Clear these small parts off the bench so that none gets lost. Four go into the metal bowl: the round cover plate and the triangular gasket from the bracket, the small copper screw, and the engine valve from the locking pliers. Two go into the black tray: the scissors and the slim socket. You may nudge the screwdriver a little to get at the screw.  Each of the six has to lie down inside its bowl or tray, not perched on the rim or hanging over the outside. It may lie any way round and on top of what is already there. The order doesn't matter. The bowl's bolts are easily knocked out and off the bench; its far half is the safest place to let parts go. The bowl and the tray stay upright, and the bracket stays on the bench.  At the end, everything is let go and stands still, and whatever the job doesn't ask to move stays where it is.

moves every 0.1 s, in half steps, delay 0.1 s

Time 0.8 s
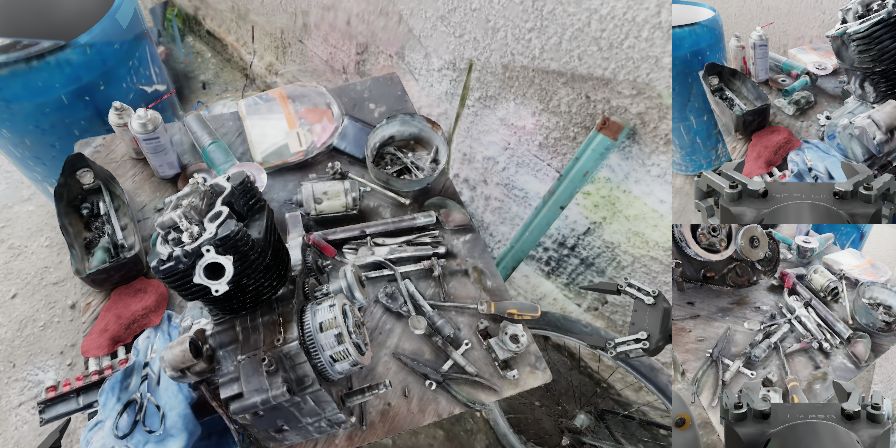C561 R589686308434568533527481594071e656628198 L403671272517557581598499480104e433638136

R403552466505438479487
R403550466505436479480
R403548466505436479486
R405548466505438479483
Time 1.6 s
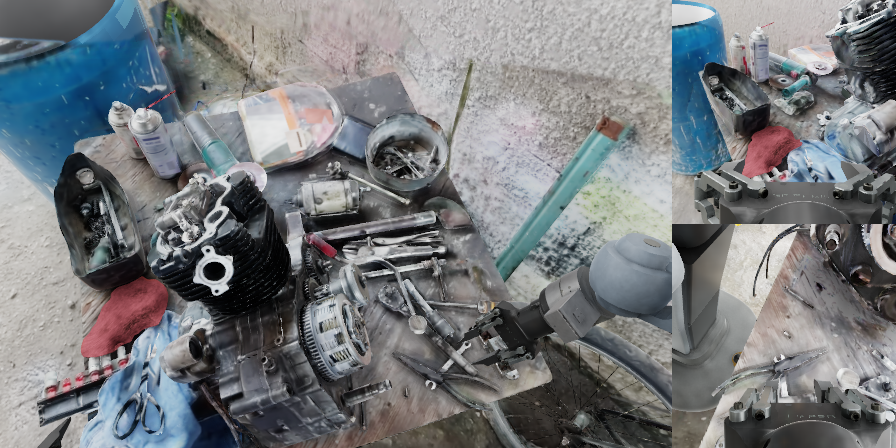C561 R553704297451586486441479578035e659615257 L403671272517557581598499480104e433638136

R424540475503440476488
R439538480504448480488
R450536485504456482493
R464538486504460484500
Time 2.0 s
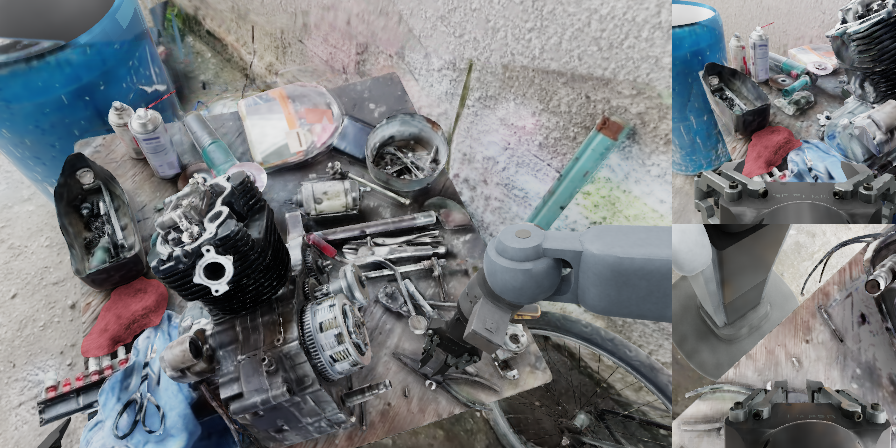C561 R539712291474593473412489546019e639609292 L403671272517557581598499480104e433638136

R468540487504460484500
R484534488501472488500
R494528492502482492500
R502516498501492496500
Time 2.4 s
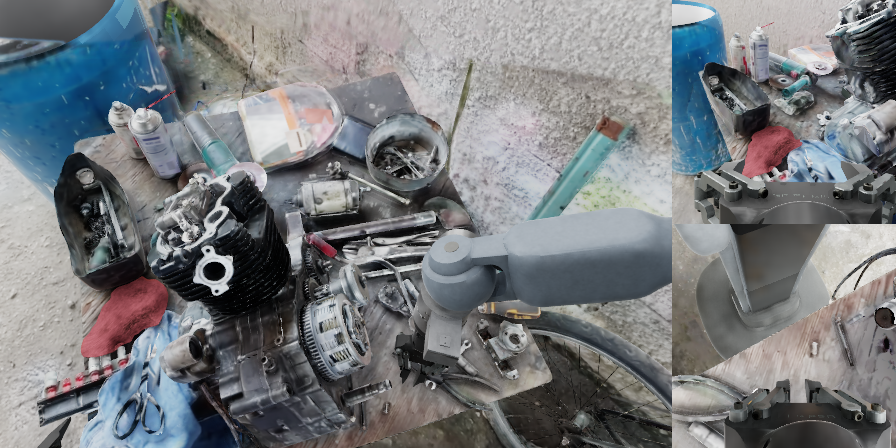C561 R533720289490595471403497522017e622609306 L403671272517557581598499480104e433638136

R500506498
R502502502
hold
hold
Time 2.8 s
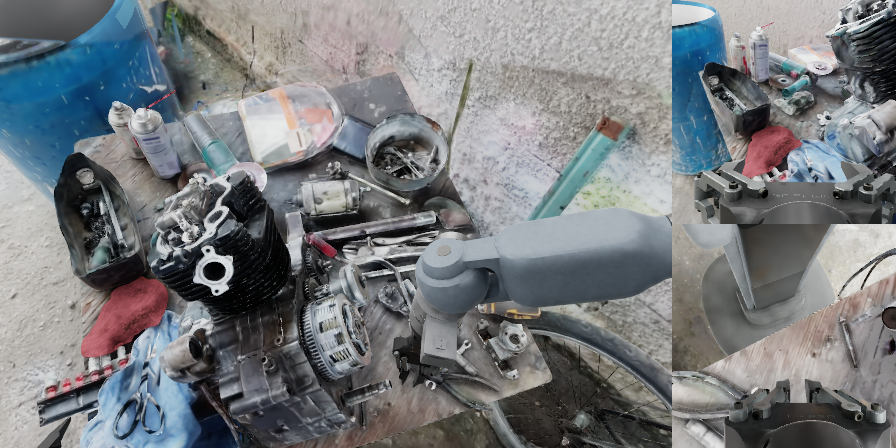C561 R533720289491595471402497521017e621610307 L403671272517557581598499480104e433638136

hold
R493504494495508503500
R484504488490516506500
R468506480483528511500
R457506474478536514500
R461508475478534514500
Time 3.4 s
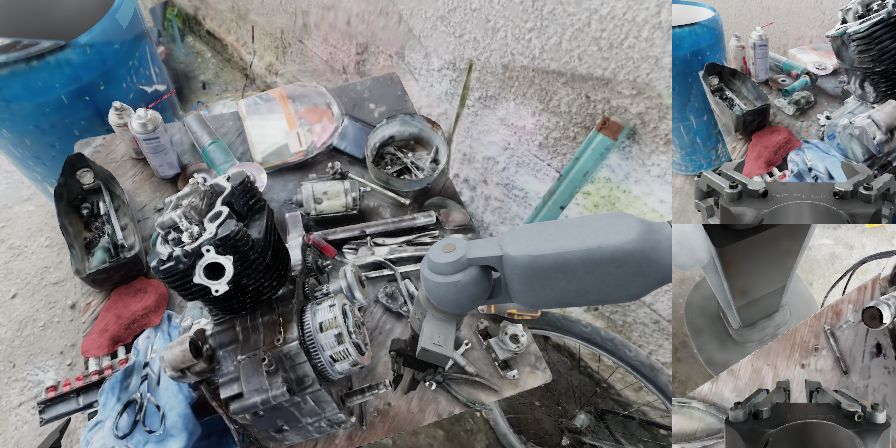C561 R529721285481591464407495536017e623613306 L403671272517557581598499480104e433638136

R466506480481530512500
R476504486488522508500
R485502493493514505500
R491498496495506503500
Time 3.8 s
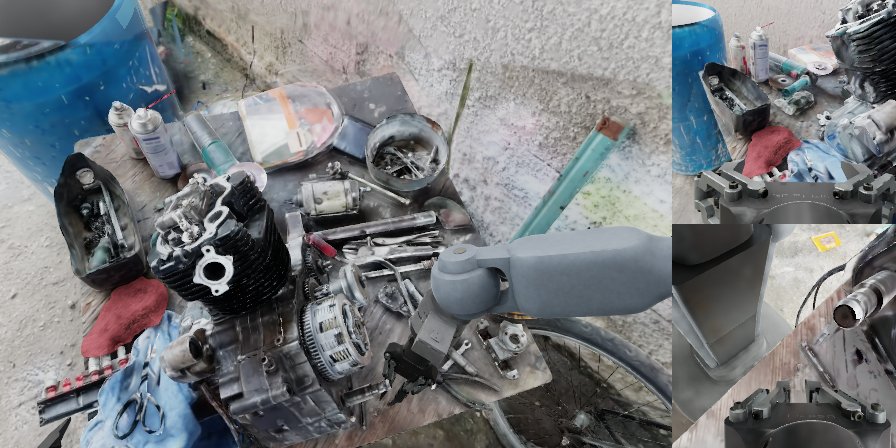C561 R523722281467585459416494553017e627619304 L403671272517557581598499480104e433638136

hold
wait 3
R498502498
R497506497
R497508497
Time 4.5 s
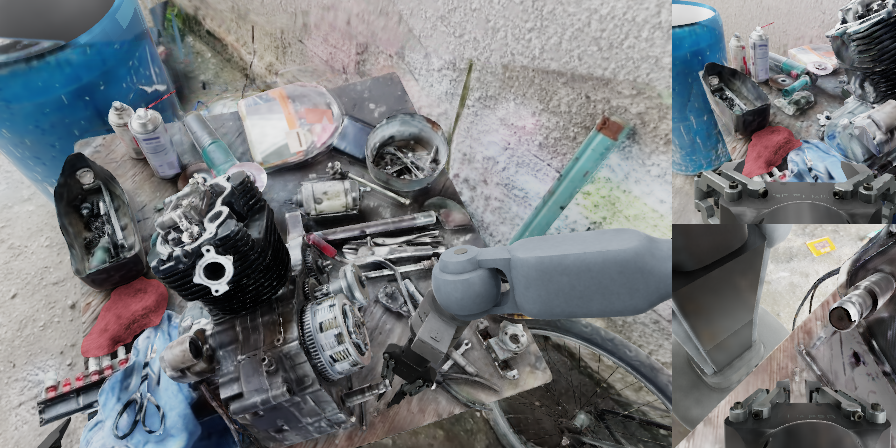C561 R522723280466584458417494555017e627620303 L403671272517557581598499480104e433638136

R497510497
R497510497502498500500
R497510495e488488510
R499506496e488484508
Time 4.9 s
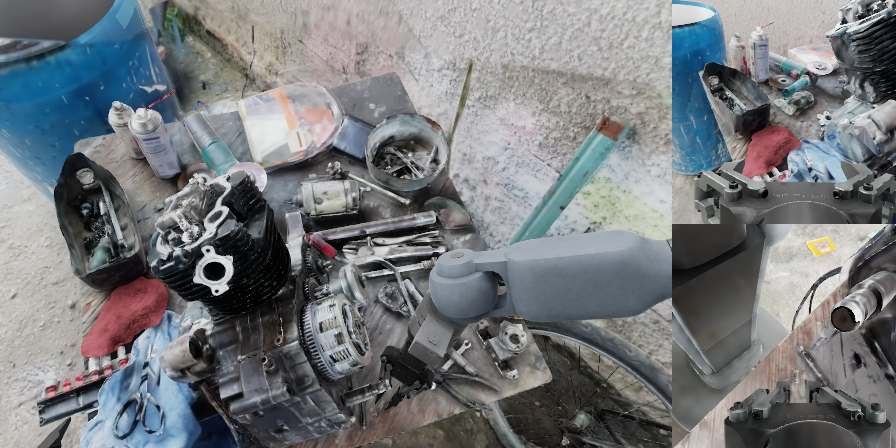C561 R521724280466584458416493554017e626620304 L403671272517557581598499480104e433638136

R500504500
R497504497
R497506497
R497508495
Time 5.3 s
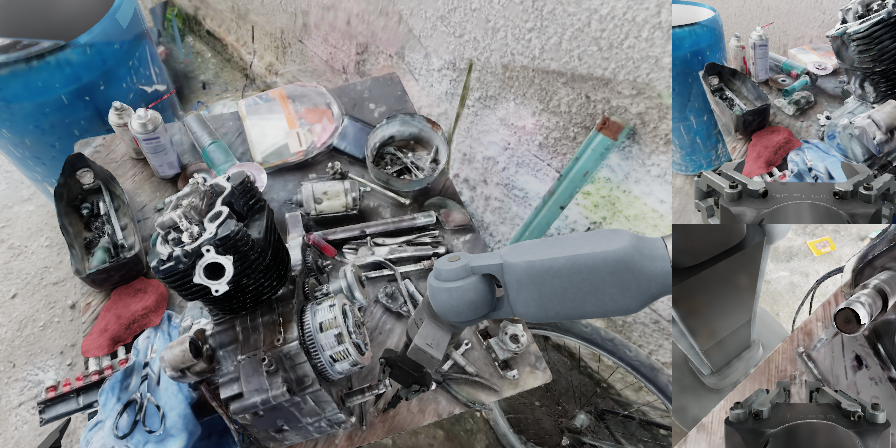C561 R520725279466584458416493554017e624619305 L403671272517557581598499480104e433638136

R498508498
R498508498
R500508500e490490506
R500508500e490488506
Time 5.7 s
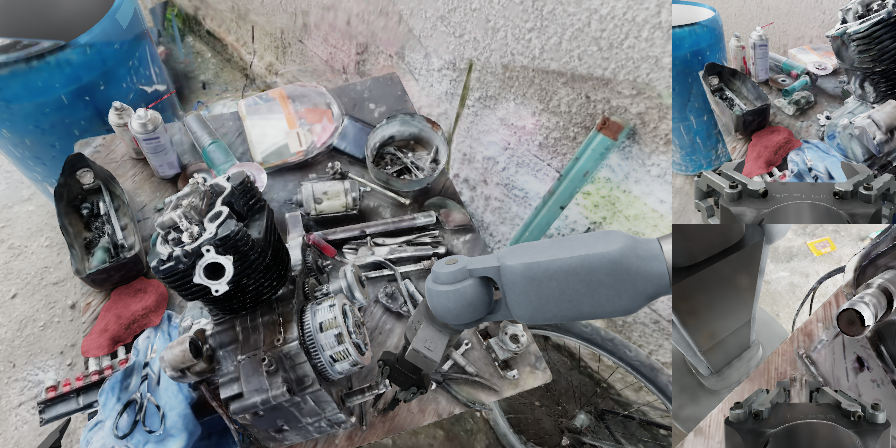C561 R520726278466584458416493554017e624619306 L403671272517557581598499480104e433638136

R500506502
R500508502
R500510502
R500500500
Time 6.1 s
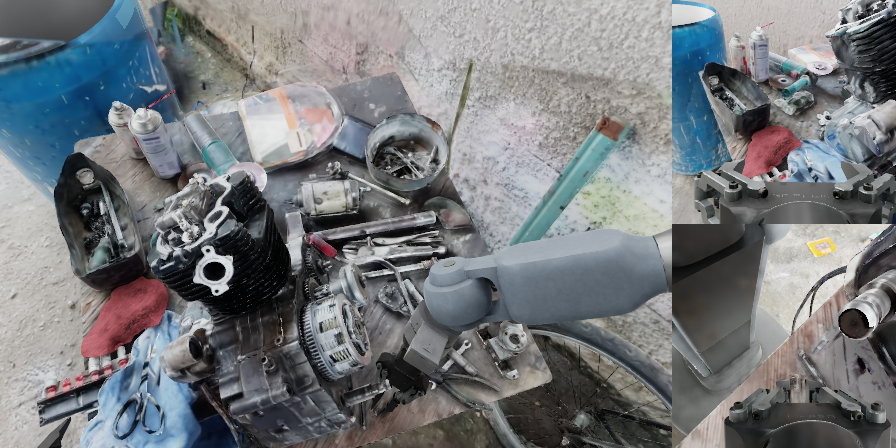C561 R519727278465584458416492554016e622618306 L403671272517557581598499480104e433638136

R500500500500500500500
R500498500
hold
R504502501
R504504501
R504502501500500500484
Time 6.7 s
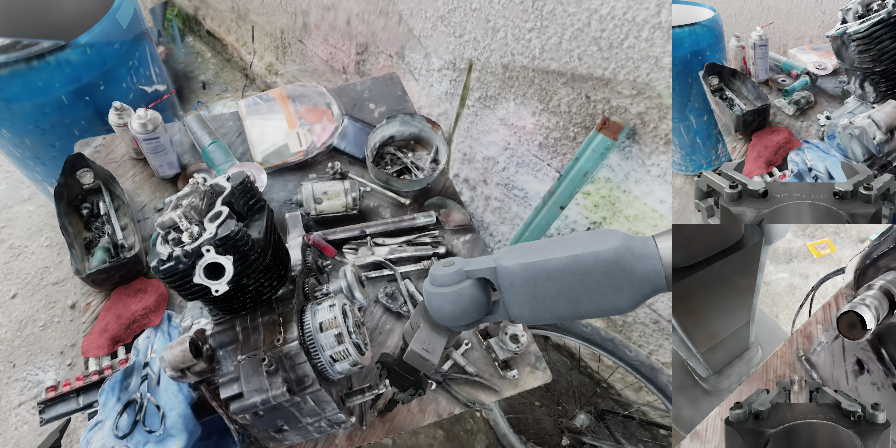C561 R519727278465584458416492554016e622618307 L403671272517557581598499480104e433638136

R502502500500500500484
R502502500500500500492
hold
hold
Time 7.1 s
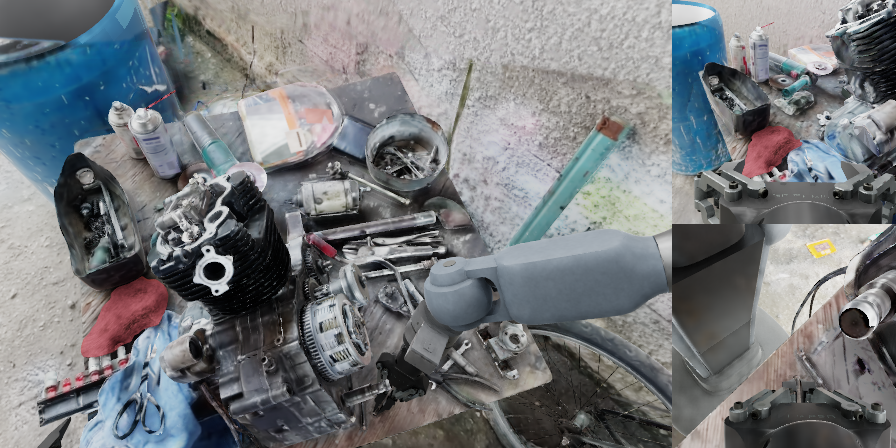C561 R519727278465584458416492554005e623618306 L403671272517557581598499480104e433638136

hold
R502498500
R502496500
R508478508
R514458518
R512454521
R509462516
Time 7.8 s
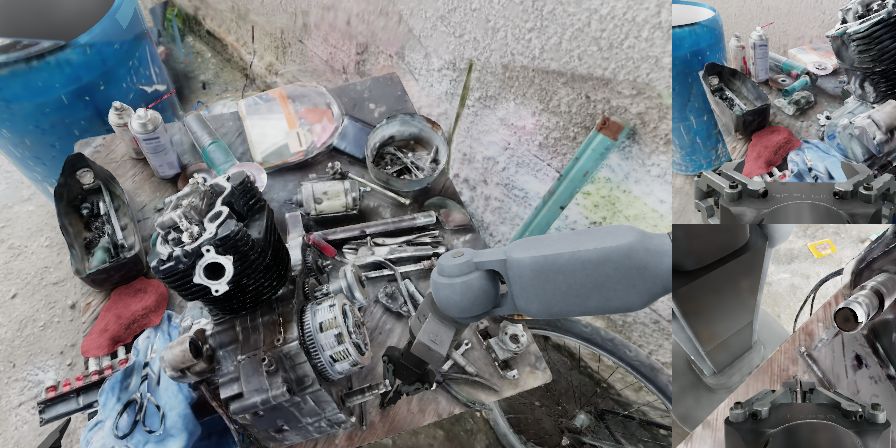C561 R522722280466584457416493554005e625616305 L403671272517557581598499480104e433638136

R505478507
R498490502
R497494497
R497494497
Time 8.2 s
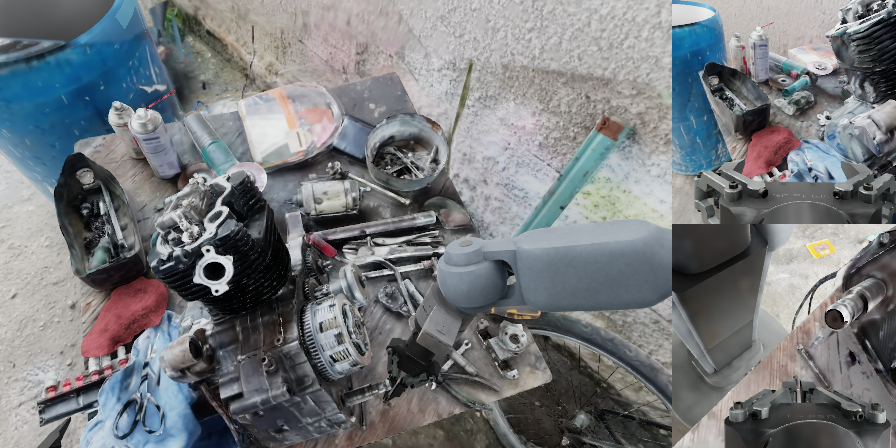C561 R523719282465584458416493554005e627614303 L403671272517557581598499480104e433638136

R497494497
R498494498
R498496500
hold
hold
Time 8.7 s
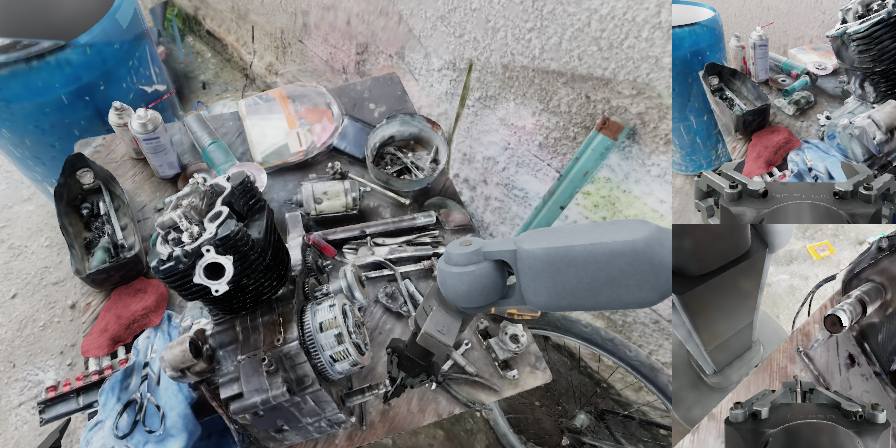C561 R523718282465584458416492554005e628613303 L403671272517557581598499480104e433638136

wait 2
R507484516502502498496
R515468532504506499496
R522460577511514498496
R527462609513520495496
R526466637516526493496
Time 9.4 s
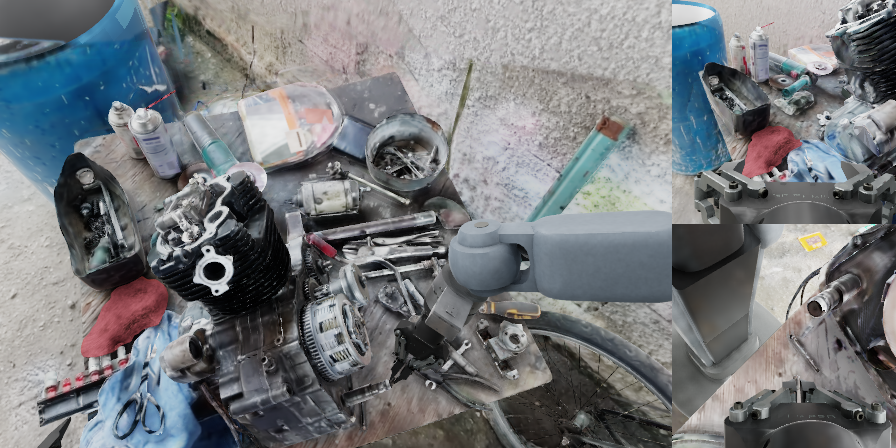C561 R526712291464586463419492559005e631610300 L403671272517557581598499480104e433638136

R525470643518528494496
R527474645518528494496
R527476645518528494496
R528478648518530494496
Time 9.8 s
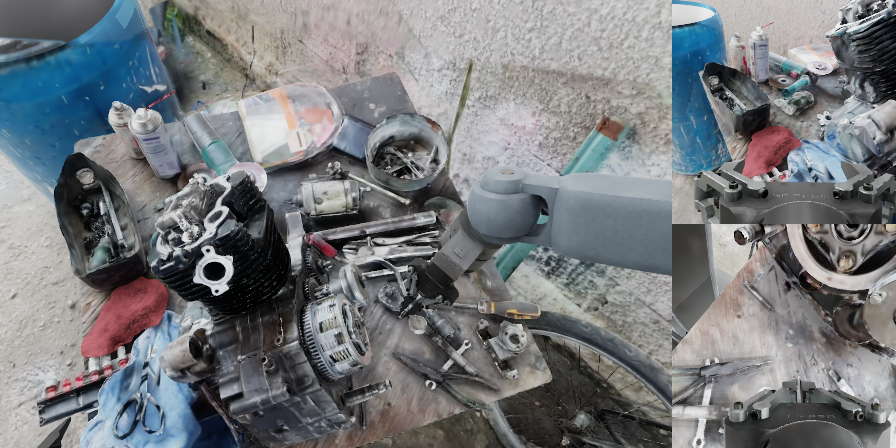C561 R531706319463591481431487571005e633605298 L403671272517557581598499480104e433638136

R527476645518528494496
R527476645520528494496
R528476648520528494496
R529476646518528494496
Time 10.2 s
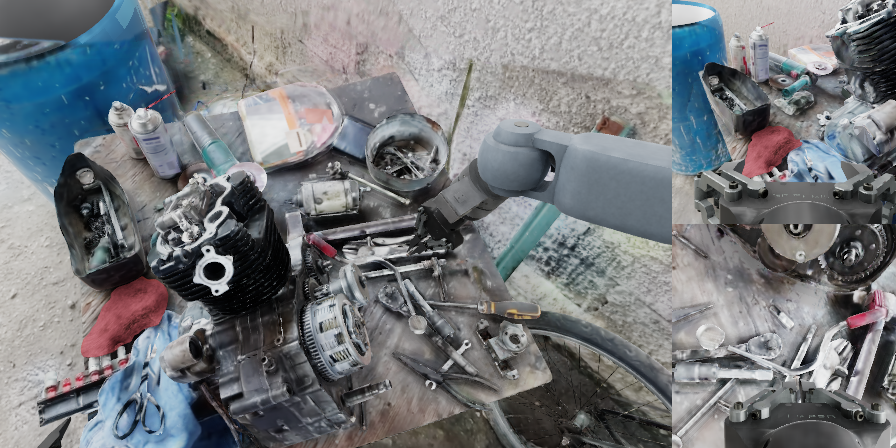C561 R536702348465594500446480582005e631603299 L403671272517557581598499480104e433638136

R530476648518530494496
R530476648518528494496
R530476646518528494496
R527486627516526493496
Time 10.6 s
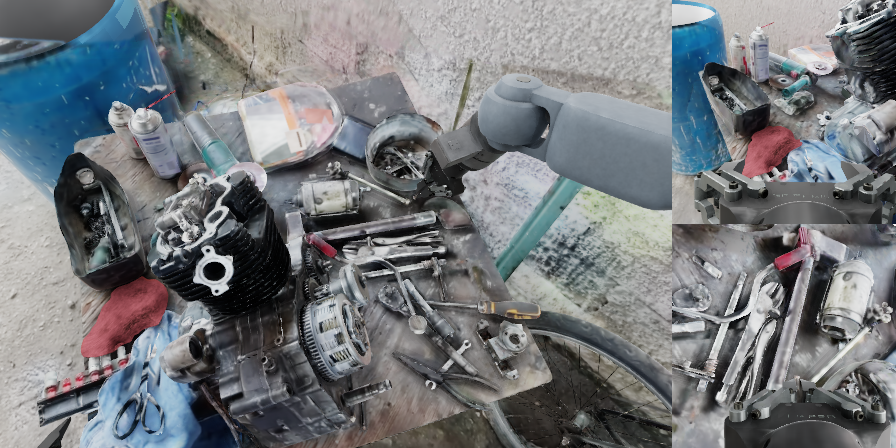C561 R541696380472594520463471588005e623602304 L403671272517557581598499480104e433638136

R524494610513522495496
R519504590511516496496e466520523
R517510580509514496496
R513522571507514497496
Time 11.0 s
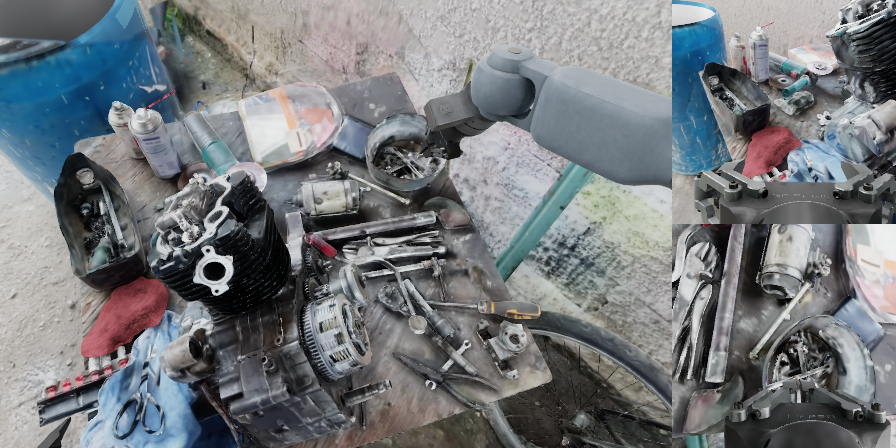C561 R544695397477593529472465589005e616603309 L403671272517557581598499480104e433638136

R510526572509514498496
R511536568507512497496
R509542561505510497496
R506550555505510497496
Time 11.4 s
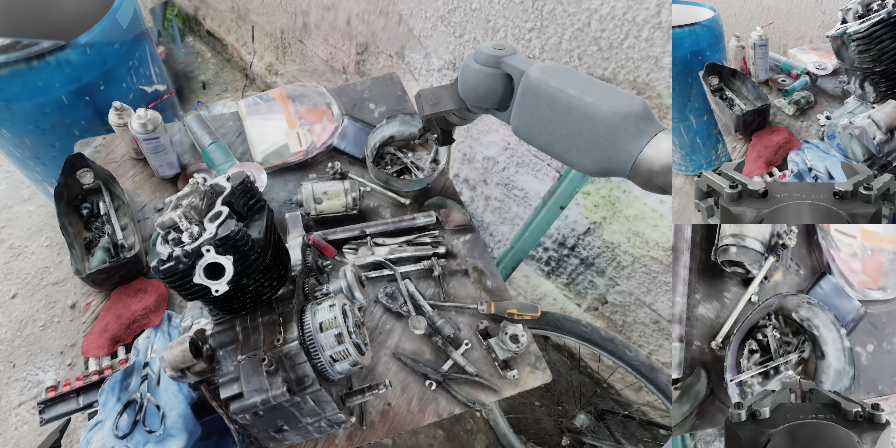C561 R545701411481592536479461590005e608608313 L403671272517557581598499480104e433638136

R503556550505510497496
R499564541504506499496
R498566534502506498496
R504554526
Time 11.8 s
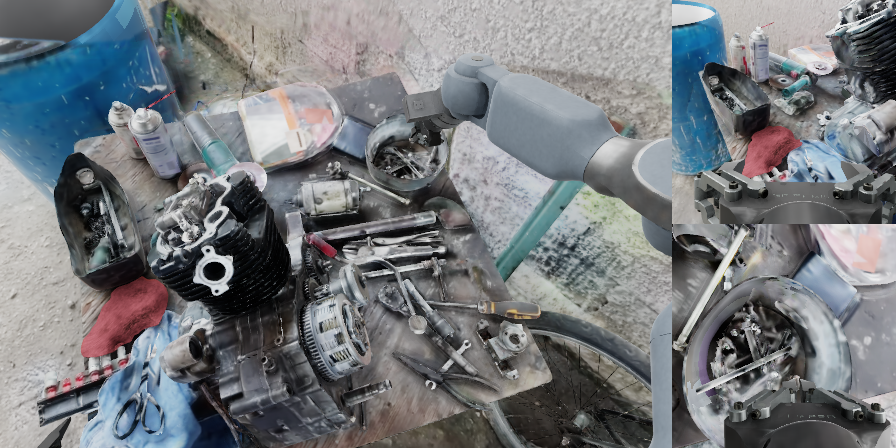C561 R544712420484591539482458589005e599616316 L403671272517557581598499480104e433638136

R502538519
R508518512502502500517
R505508505502502500517
R504502501500502500513
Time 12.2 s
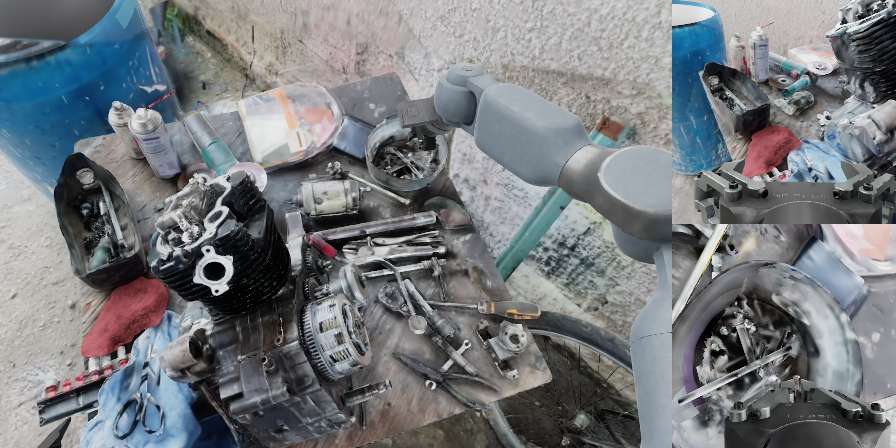C561 R543718423485590540484458589012e594621318 L403671272517557581598499480104e433638136

R502504498
R500504498
hold
hold
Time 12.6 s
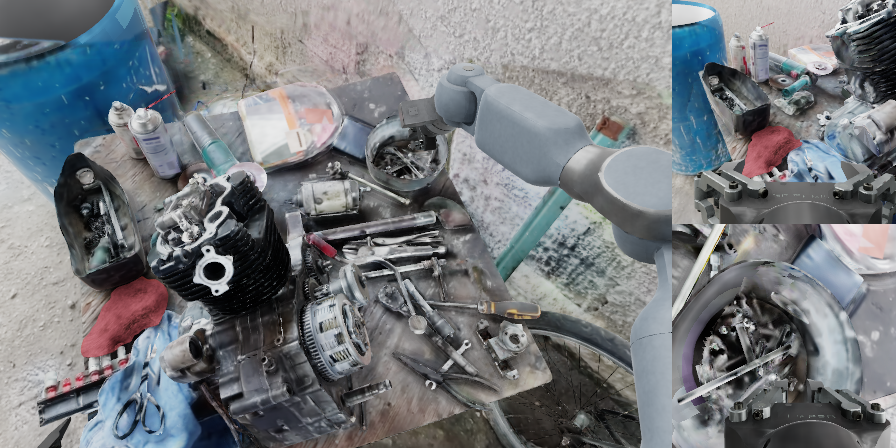C561 R544718423485590540484458589020e594621318 L403671272517557581598499480104e433638136

hold
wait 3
R504478491
R506458481498500502500
R503422458493500503500
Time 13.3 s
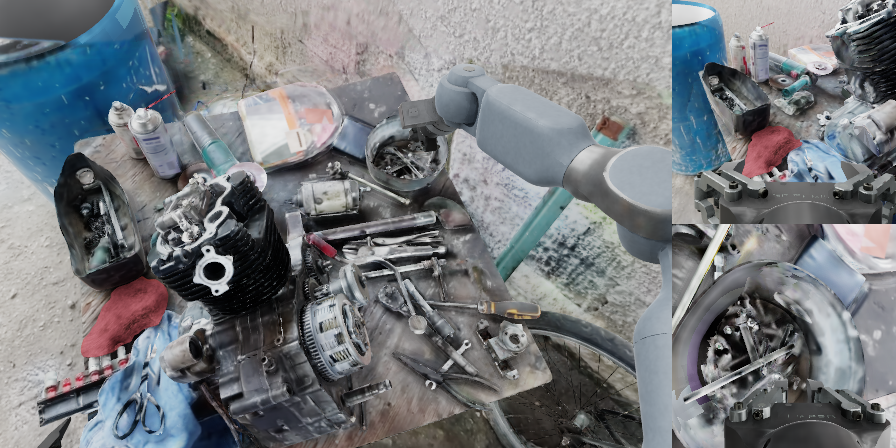C561 R544716421485591540485458590020e596619317 L403671272517557581598499480104e433638136

R500400436489500504500
R476410408484500507500
R458436388480502508500
R438478373475500509500
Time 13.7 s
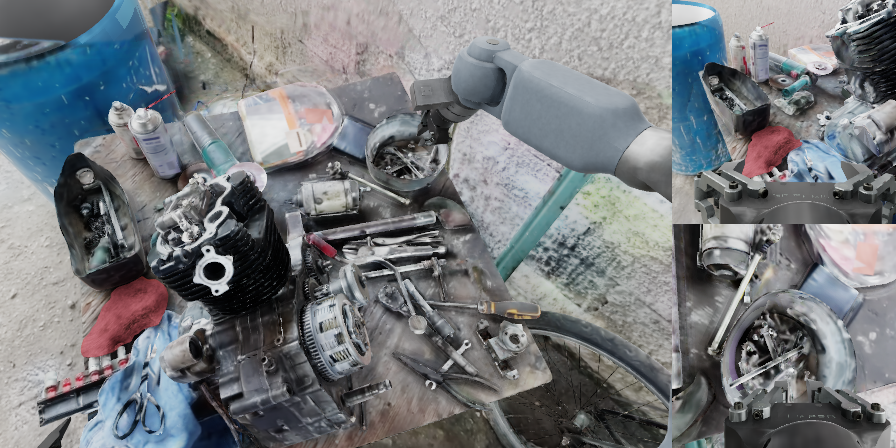C561 R542699404483594529489469595020e607608313 L403671272517557581598499480104e433638136

R430500373475500509500
R428526375474500506500
R425536378475500509500
R434542393478502507500
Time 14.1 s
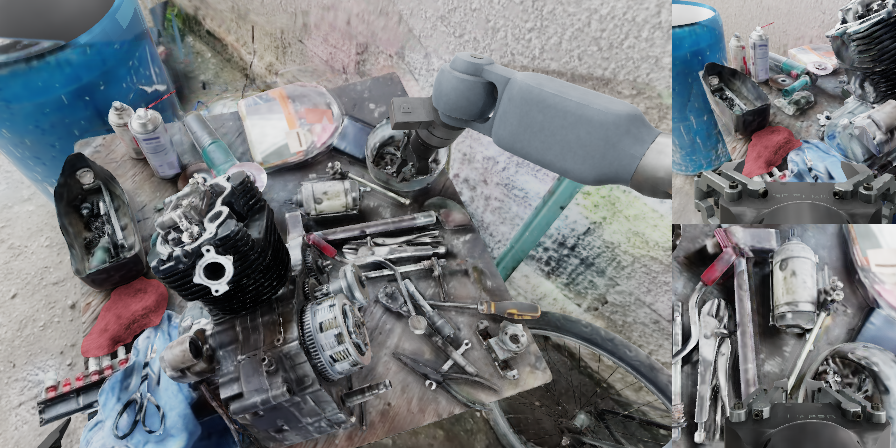C561 R530701382478596514493484598020e609606312 L403671272517557581598499480104e433638136

R444542405480502506500e484498507
R449542425485500505500e475494509
R461544438487500501500
R474540461491500502500
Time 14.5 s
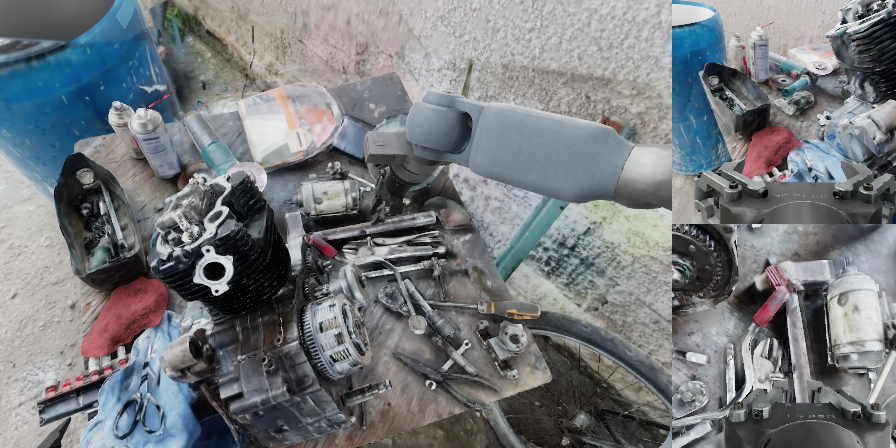C561 R518709365474596502495497600020e607608314 L403671272517557581598499480104e433638136

R484538480
R493518496e485490505
R496504499e487482503
R505496507
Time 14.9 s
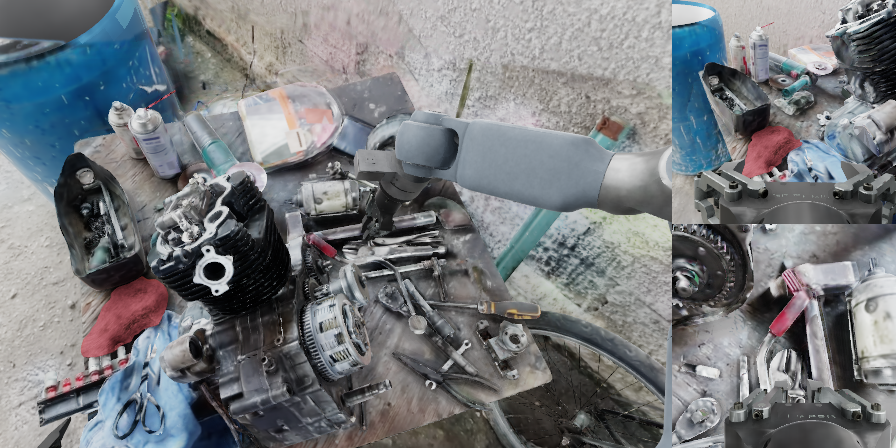C561 R515715360473596498495500600020e604610315 L403671272517557581598499480104e433638136

R503498503
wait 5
R496518499498506500500
R490536500498510500500
R491544496498508500500
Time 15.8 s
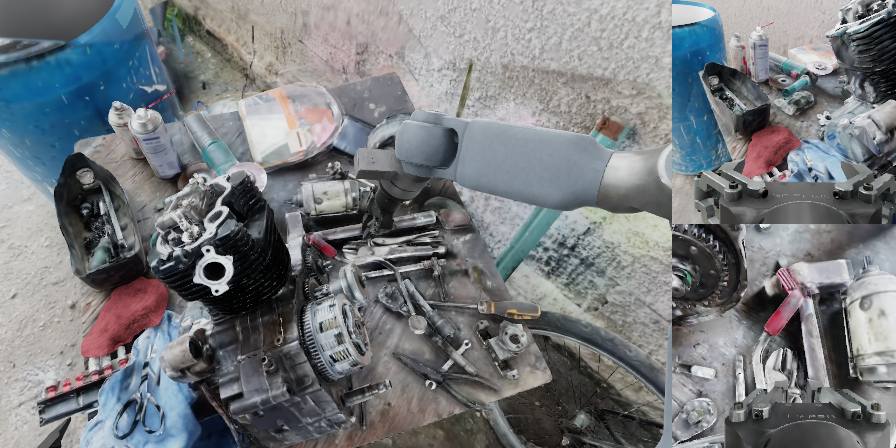C561 R514718361473596500498500600020e603609315 L403671272517557581598499480104e433638136

R493536496500506500500e478494507
R494522501e474478504
R501510504
R501502504
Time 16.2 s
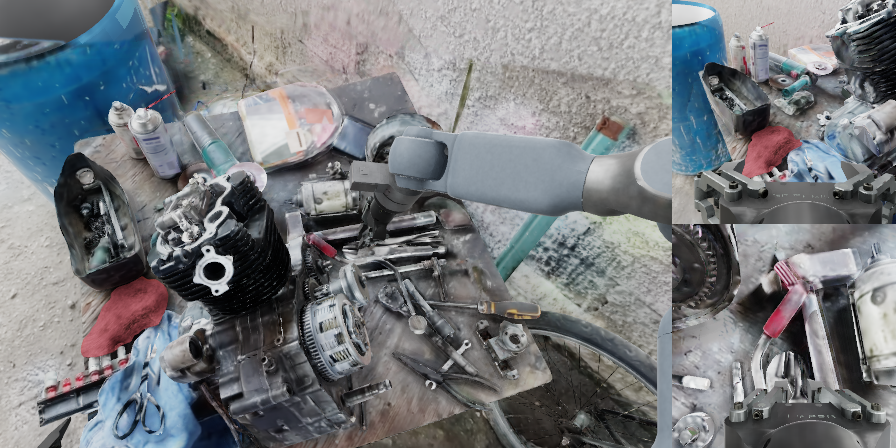C561 R513723360473596500501500600020e600610316 L403671272517557581598499480104e433638136

hold
R500500502500502500480
R500500502500502500480
R500500500500500500485e494492501
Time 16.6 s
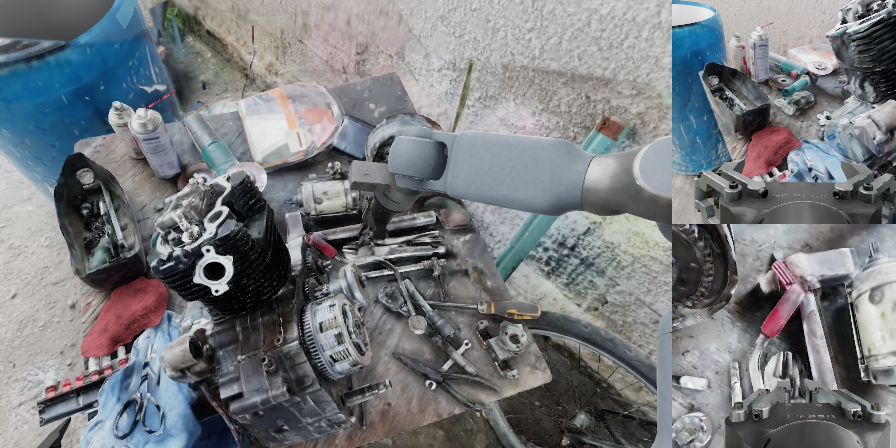C561 R513723360473596500501500600016e599609316 L403671272517557581598499480104e433638136

R500500500500500500485e494492501
R500500502500500500485
R500498502
R500494500
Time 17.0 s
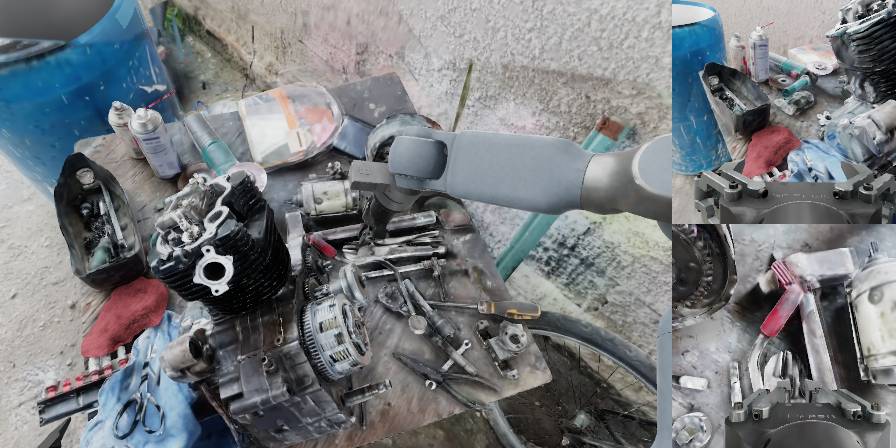C561 R513723361473596501501500600016e599607316 L403671272517557581598499480104e433638136

R506474499e493460496
R511454498e495440493
R511450505
R511460498
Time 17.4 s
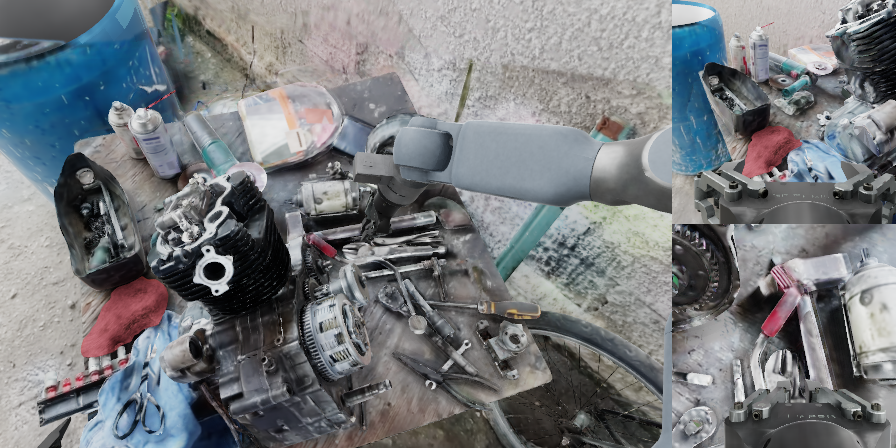C561 R514717361473596501501500600016e599602315 L403671272517557581598499480104e433638136

R509482496
R502494498e490480498
Re488484499
hold
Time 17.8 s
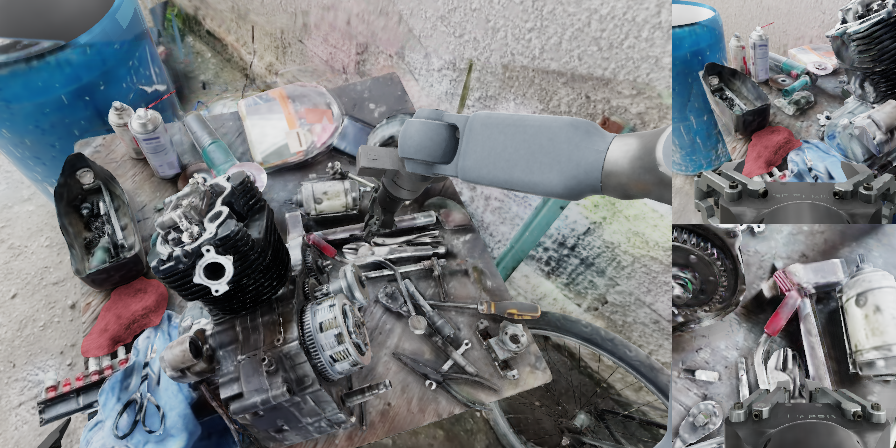C561 R515714360473596500501500600016e599598314 L403671272517557581598499480104e433638136

hold
hold
R505482505502500498490
R510464510504500499490
R526448549511502496490
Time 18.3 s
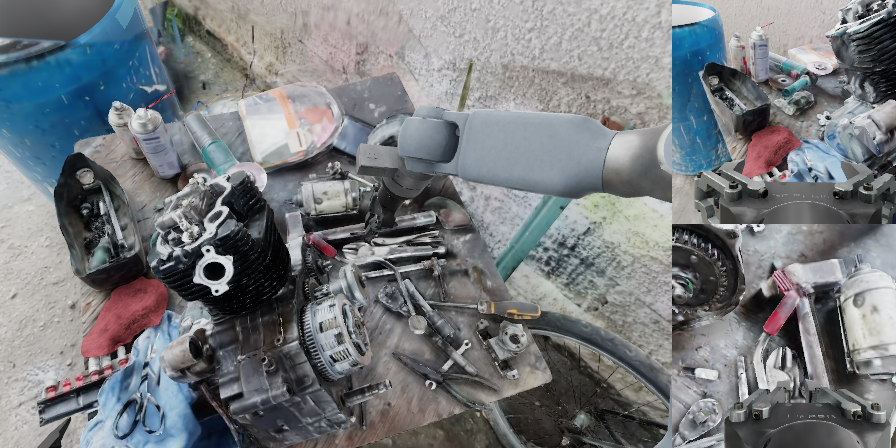C561 R516712361473596501501499600016e599595314 L403671272517557581598499480104e433638136

R543446582517502496490e491448486
R553448610522504495490e484450488
R561452622524506493490
R560460626524506493490
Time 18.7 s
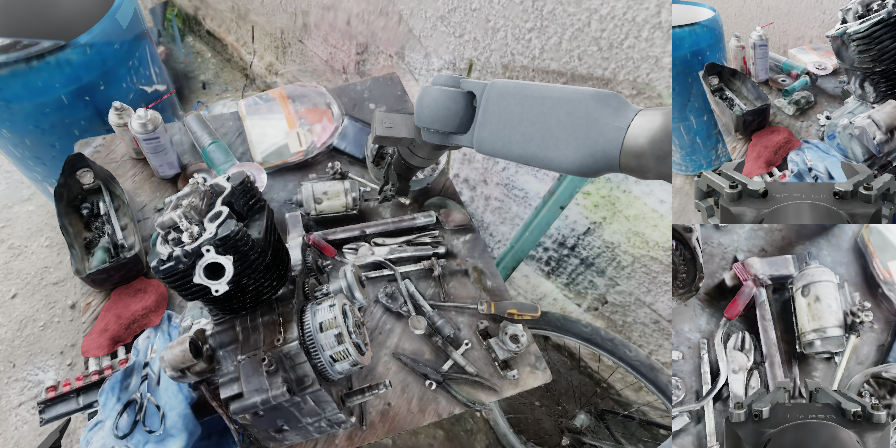C561 R524702378476596513502487599016e598588312 L403671272517557581598499480104e433638136

R560464626524504495490
R552476614522504495490
R548490603520506494490
R534508584515504495490
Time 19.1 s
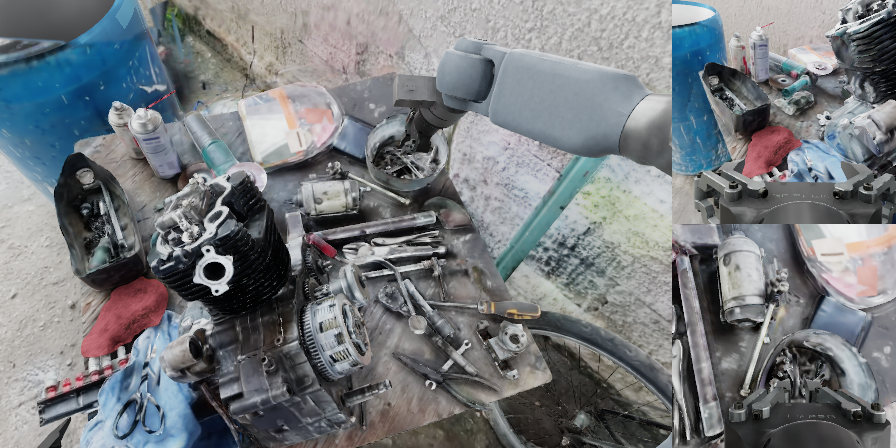C561 R535696401480594529504471596016e596589312 L403671272517557581598499480104e433638136

R531516573513502497490
R523532561511502496490
R520540556511504498490
R513552544509502498490
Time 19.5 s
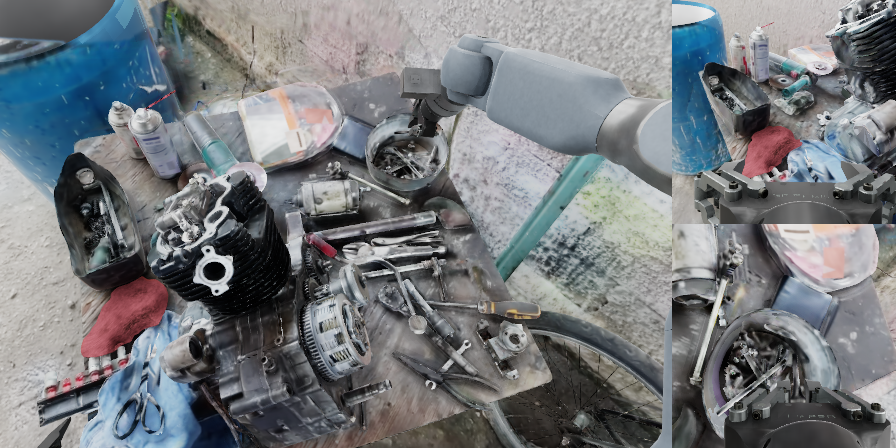C561 R540700415483591538505462592016e592595315 L403671272517557581598499480104e433638136

R510558537507502497490
R502564527
R501566523502500498490
R500550516
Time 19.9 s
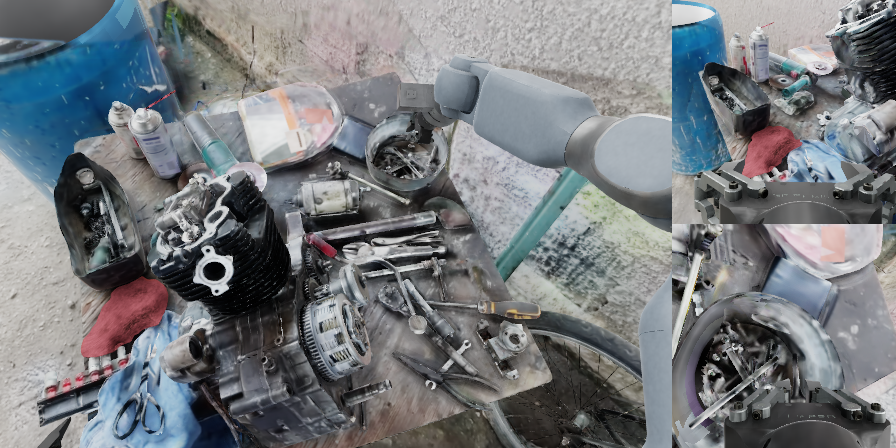C561 R541712422484589542505458591016e588605318 L403671272517557581598499480104e433638136

R500536510
R500516508502500500514
R501504504502500500513
R500498502502500500511
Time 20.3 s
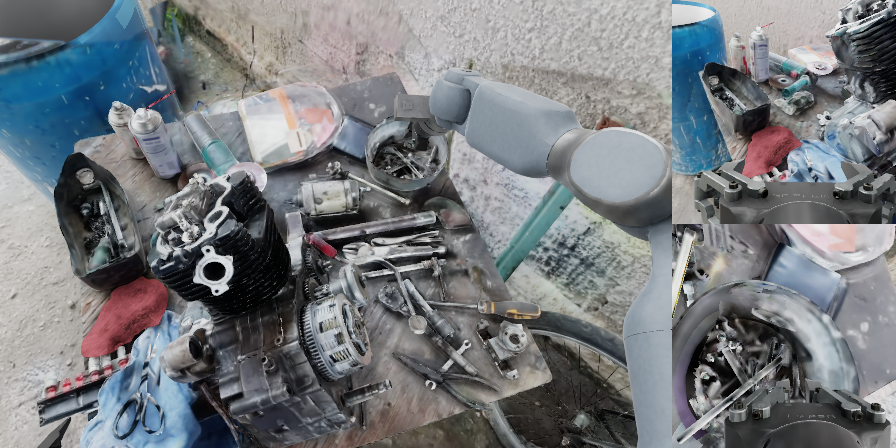C561 R541718424484589543505457590021e585610319 L403671272517557581598499480104e433638136

hold
hold
hold
hold
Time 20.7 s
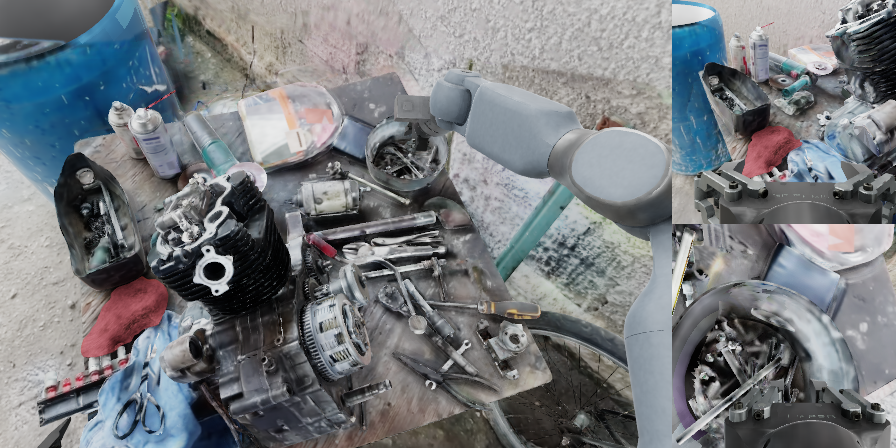C561 R541718424484589543505457590027e586609318 L403671272517557581598499480104e433638136

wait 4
R504482491498504500500
R506462481
R513434454496510501500
R521420427491516502500
R523432397489520504500
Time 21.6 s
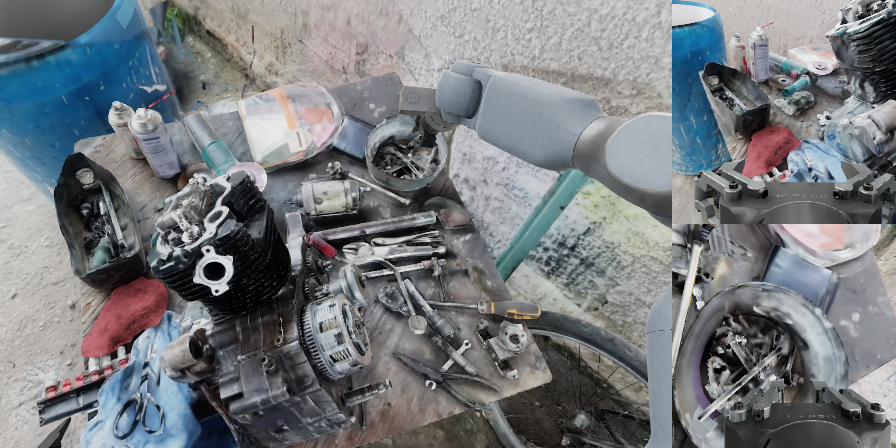C561 R545708418488590542511459590027e593601316 L403671272517557581598499480104e433638136

R527450379487524505500
R531478361483524504508
R533488364483526504508e558440454
R533500362483526504510e523418452
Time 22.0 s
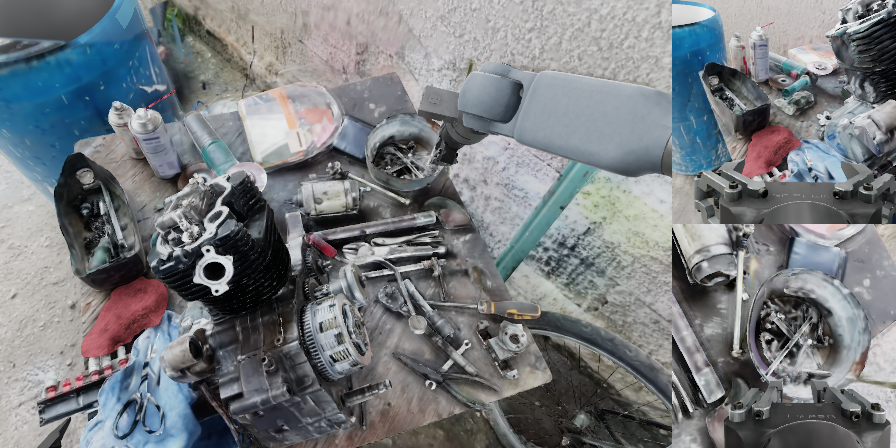C561 R552699395493593536531468590031e608587307 L403671272517557581598499480104e433638136

R543504364485526501506
R549508365485528501508
R547508363483530502505e511434449
R547506365483530502507e511440449
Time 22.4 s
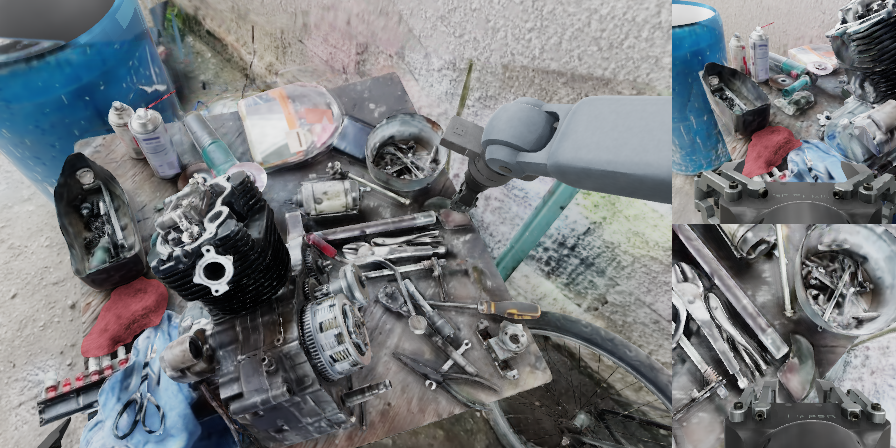C561 R562699365497597525554480582042e615572296 L403671272517557581598499480104e433638136

R546504367484528500505
R547508365483528502507
R545508365485528503505
R541508372485528503511e512458447
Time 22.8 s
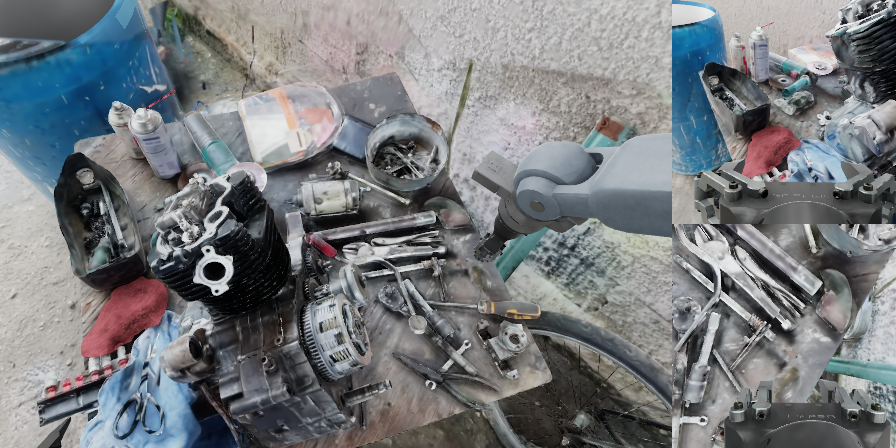C561 R571700342500599516569488572049e619564287 L403671272517557581598499480104e433638136

R535508381485526503509e493452451
R537508398487522501506
R533512407489520502500
R527522418489520502500e484474482
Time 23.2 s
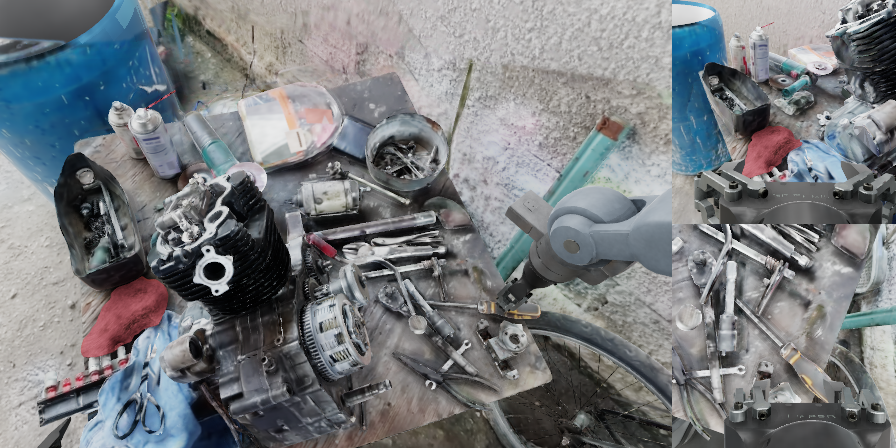C561 R578702320501600507581496559058e622558278 L403671272517557581598499480104e433638136

R523528425491518502500e466472496
R518530455494510499500
R507532477496504501500
R503520495e477500519
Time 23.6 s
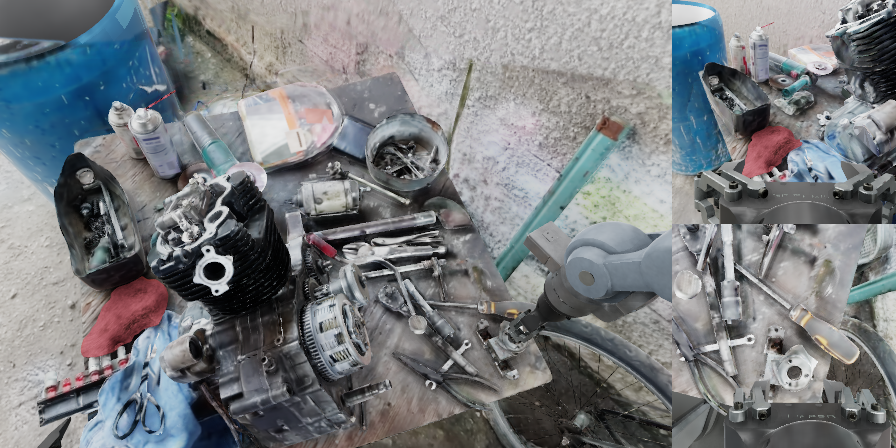C561 R582708308500600502586499551058e619555277 L403671272517557581598499480104e433638136

R502506500e477492511
R503500503
hold
hold
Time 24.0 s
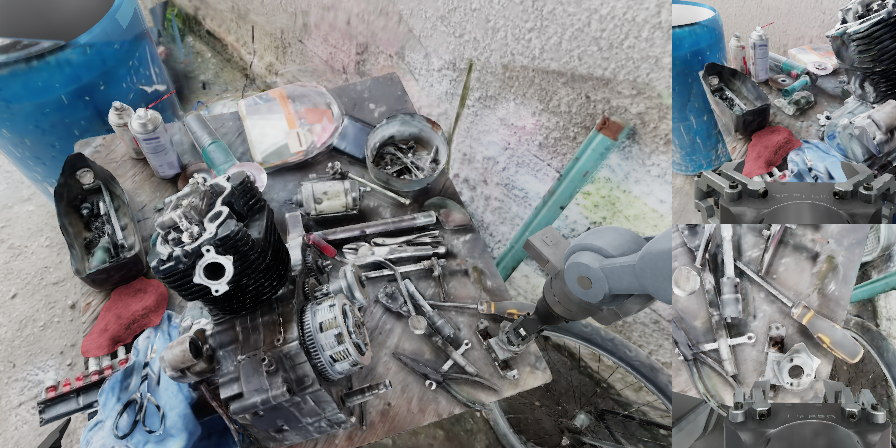C561 R582708308499600501586500551058e617555279 L403671272517557581598499480104e433638136

R502522500
R502540500
R502542498e479522540
R500534500e476516535
R502522498
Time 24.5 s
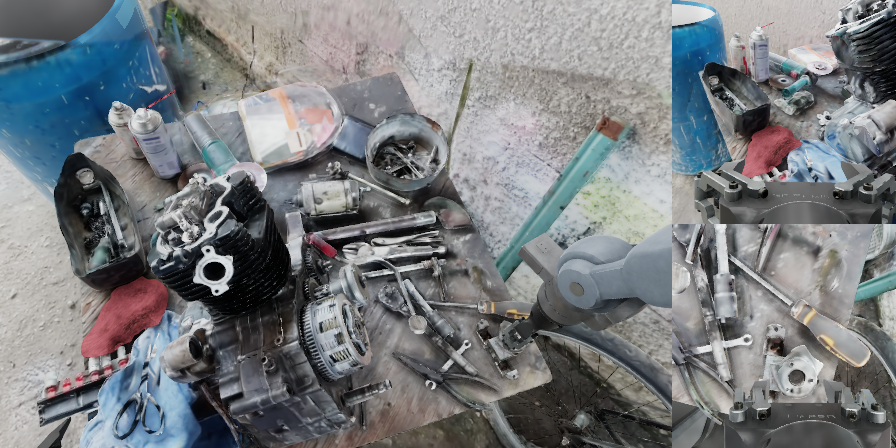C561 R582716308499600502587500550058e615558285 L403671272517557581598499480104e433638136

R502512500
R499504504
hold
R500500502500500500471
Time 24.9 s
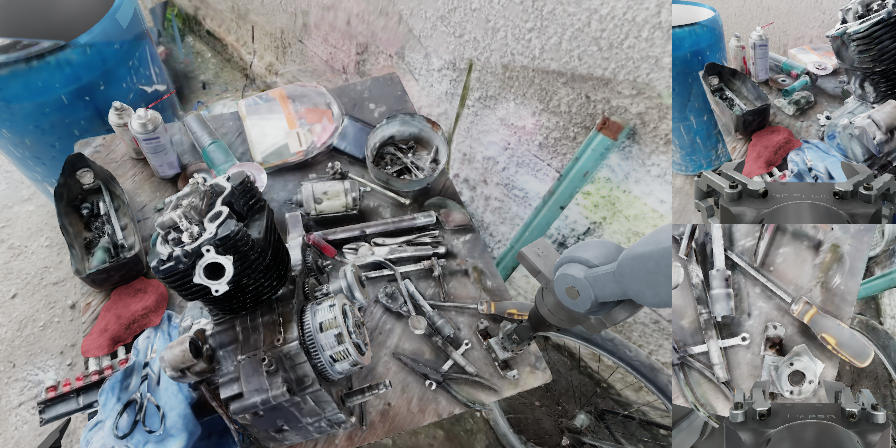C561 R583717307499600501587500550058e614560287 L403671272517557581598499480104e433638136

R500500502500500500471
R500500502500500500479
R500500500500500500485
R500500500500500500485
